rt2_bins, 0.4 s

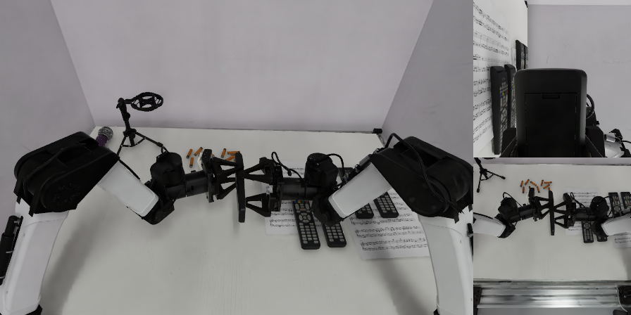R 325 -15 138, 0 100 -1, 1 1 100, 93. L 380 1 136, 35 -94 -2, 1 -1 100, 48. Camera -176 7 670, 76 0 -65, 1 -100 2

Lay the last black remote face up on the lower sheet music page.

0 128 127 128 128 128 128 151 128 128 128 128 128 128 156
